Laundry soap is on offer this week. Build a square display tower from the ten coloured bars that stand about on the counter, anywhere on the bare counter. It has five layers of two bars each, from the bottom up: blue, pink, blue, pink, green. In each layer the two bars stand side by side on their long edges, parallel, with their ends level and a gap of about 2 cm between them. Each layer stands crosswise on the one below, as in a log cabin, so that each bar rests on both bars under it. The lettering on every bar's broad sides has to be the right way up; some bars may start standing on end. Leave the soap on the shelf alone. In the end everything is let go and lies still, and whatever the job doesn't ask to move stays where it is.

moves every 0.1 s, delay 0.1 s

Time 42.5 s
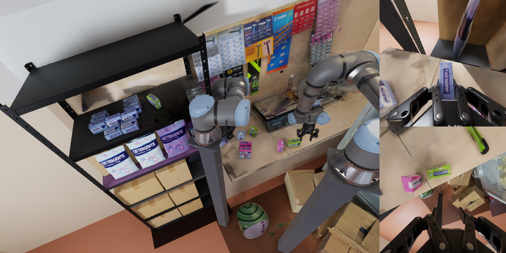C546 R665816471497597474599500488064 L515849518448576462442500581037

L512446501500496501490
L527428495498489502490
L540416488496484504490
L553413476495477504490
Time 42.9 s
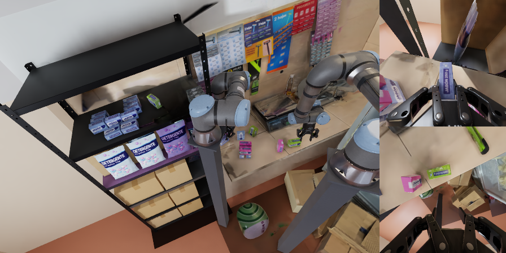C546 R665816471497597474599500488064 L517838517449576460439501579037

L562414467495472505490
L569421456497467503490
L574429448499464502490
L578442440502461500490
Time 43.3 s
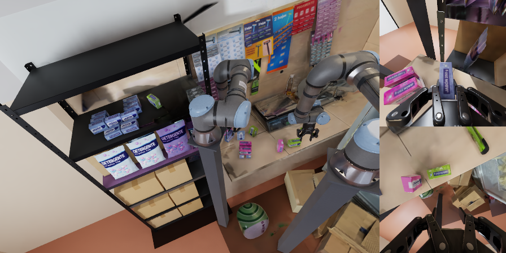C546 R665816471497597474599500488064 L531819509457572446423501564037

L580453434504460499490
L578472436505463498490
L575488440506467498490
L561501454505474499490
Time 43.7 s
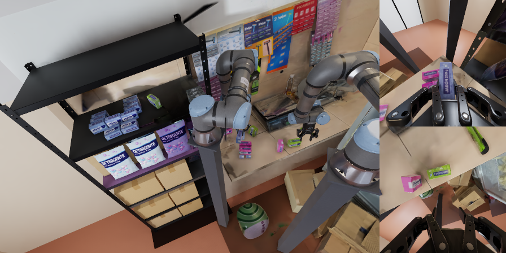C546 R665816471497597474599500488064 L547808496473574438408500539037

L548509468503481499490
L531509481502488500490
L519507489501493500490
L510505493500497500490
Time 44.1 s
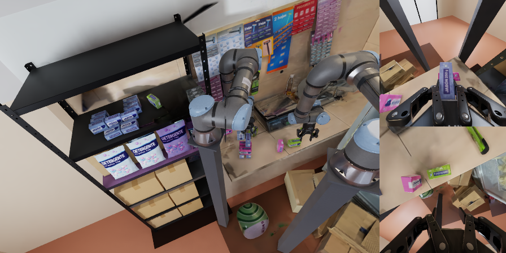C546 R665816471497597474599500488064 L562809485488576437402500519037

L505502497
L503501499
hold
hold
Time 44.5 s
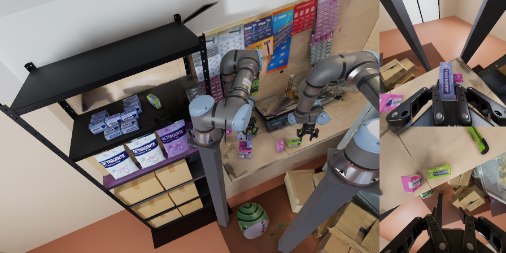C546 R665816471497597474599500488064 L564810484489576436401500517037

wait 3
L500504500
L500509501
L500514501
L500518500
L500518500
L499516500
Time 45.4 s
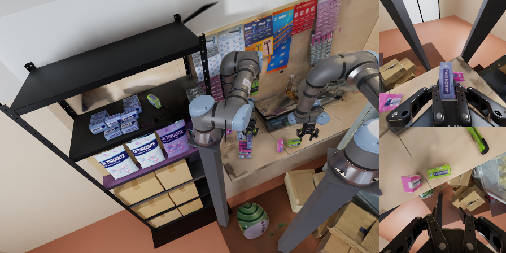C546 R665816471497597474599500488064 L564813484489576436401500517037

L499512500
L499509500
L499506500
L500504500
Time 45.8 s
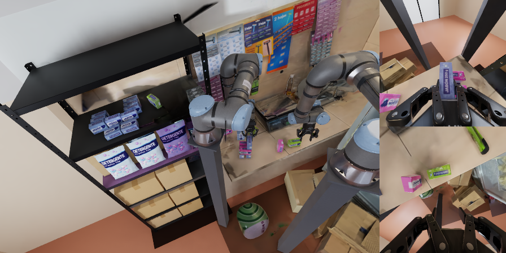C546 R665816471497597474599500488064 L564816484489576436401500517037

L500502500500500500514
L500501500500500500507
L499501500500500500507
L499500500500500500507
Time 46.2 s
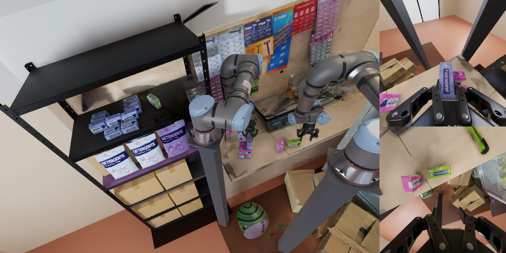C546 R665816471497597474599500488064 L564816484489576436401500517039

L499491500
L500482500
L499461501501505500500
L500443504502510499500
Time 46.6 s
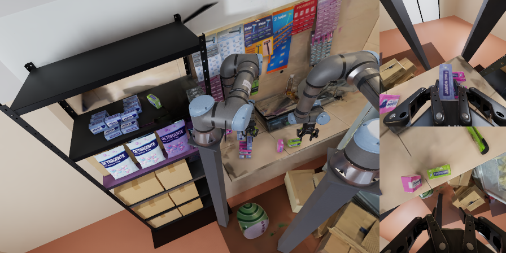C546 R665816471497597474599500488064 L564815484489576436401500517044

L499444505505528498519
L498451506507544497519
L496460510509557495519
L496466514510566493519
